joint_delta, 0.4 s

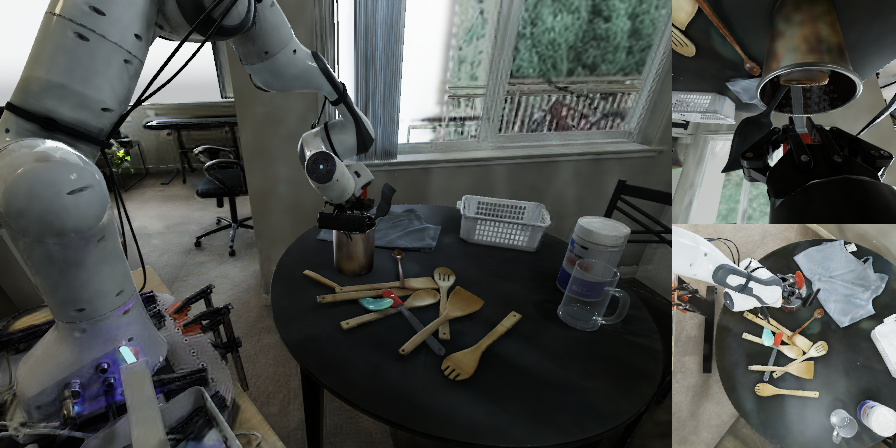R joints 3 34 4 -113 134 158 -154, 680 98 191, 69 36 -63, -49 87 -4, 26. Camera 11 -570 621, 58 67 -45, 75 -66 -2

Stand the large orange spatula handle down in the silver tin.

R528526473515505487499478
